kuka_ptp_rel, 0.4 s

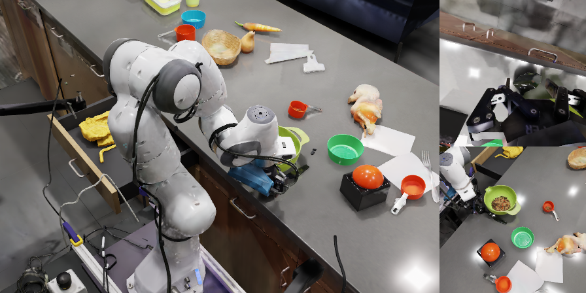R joints -6 -18 14 -174 26 167 -29, 342 16 25, 19 4 -98, -21 98 0, 76. Camera -421 -673 1138, 47 56 -68, 77 -64 0

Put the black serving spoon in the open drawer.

PTP_REL {A1 0.46, A2 0.82, A3 -0.41, A4 0.13, A5 0.17, A6 0.60, A7 -0.20}
GRIP(74.7)
